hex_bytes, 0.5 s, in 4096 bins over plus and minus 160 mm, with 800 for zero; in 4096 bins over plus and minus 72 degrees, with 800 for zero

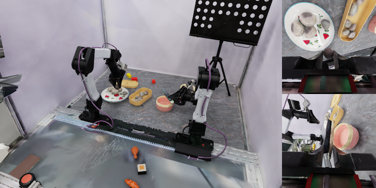R 195 713 1014, -79 17 58, 36 90 23, 32. L -157 695 1130, 27 95 13, 88 -19 -43, 35. Camera 817, 0 56 83, 100 0 0

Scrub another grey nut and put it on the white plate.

8058087FF7FB8027FCFFF8058047FA800800800FFF
